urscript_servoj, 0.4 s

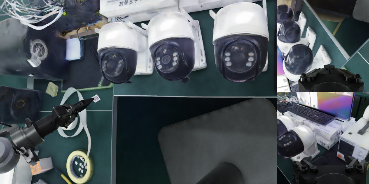R joints 83 -74 -87 116 3 -29 -78, 292 -448 190, 74 31 -60, 38 -92 -1, 89. L joints -16 -16 92 -107 41 -16 -5, 390 167 104, 31 -71 -63, -23 59 -77, 0. Camera 209 -290 693, 22 44 -87, -27 -83 -49
servoj([1.4434, -1.2979, -1.5135, 2.0209, 0.0605, -0.4984, -1.3658]) # right
rq_move(0) # right
servoj([-0.2835, -0.2751, 1.6003, -1.8680, 0.7189, -0.2798, -0.0825]) # left
rq_move(254) # left

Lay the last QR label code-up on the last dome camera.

servoj([-0.1994, -0.3429, 1.6088, -1.8051, 0.6912, -0.1952, -0.2229]) # left
